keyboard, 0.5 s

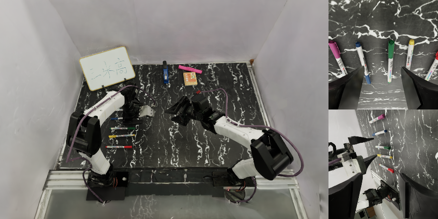R 9 805 451, -69 51 51, 47 85 -23, 60. L -206 881 460, 17 99 0, 0 0 -100, 60. Camera 954, -3 86 51, 100 3 0

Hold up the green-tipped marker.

R> x1 L> r3 s1
